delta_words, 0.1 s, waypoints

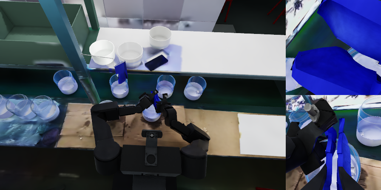R 120 1008 565, -38 54 75, 92 26 28, 15. L 53 1066 644, 14 71 69, 67 44 -60, 13. Camera 1254, 1 85 53, 100 -2 0

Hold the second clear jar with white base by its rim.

R left 5 down 8 near 8 tipnear 1 ccw 1 close 15 L down 4 tipnear 2 tipleft 1 close 13
